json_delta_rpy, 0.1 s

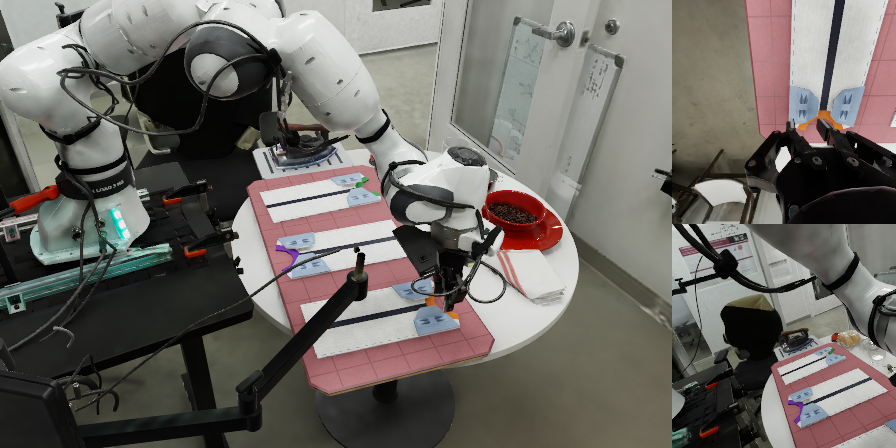R 560 -385 90, 0 0 -100, 20 98 0, 45. Camera -33 -1011 894, 38 71 -59, 88 -47 0

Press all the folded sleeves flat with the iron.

{}
